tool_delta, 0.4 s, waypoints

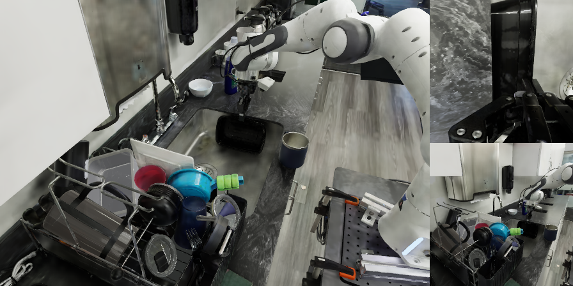R 116 696 1018, -9 96 -25, -36 -26 -89, 4. Camera 705, 0 63 77, 100 0 0

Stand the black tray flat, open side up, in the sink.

R498499505500499499496
